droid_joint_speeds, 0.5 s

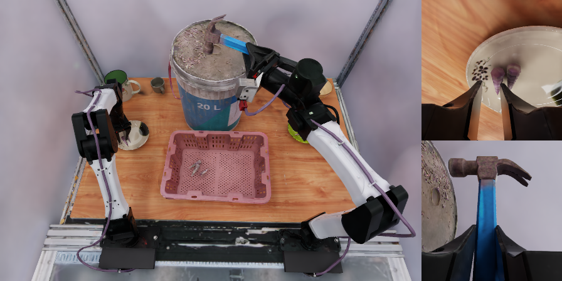R joints 26 79 80 7 -26 -82, 391 -71 485, 61 78 13, -1 -16 99, 25. L joints 11 131 104 -62 -14 -23, 396 408 31, -4 23 -97, 57 -80 -21, 25. Camera -175 5 968, 51 3 -86, 2 -100 -2

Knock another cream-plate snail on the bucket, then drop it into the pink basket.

[0.00, 0.00, 0.00, 0.00, 0.00, 0.00, 1.00, 0.00, 0.00, 0.00, 0.00, 0.00, 0.00, 0.73]
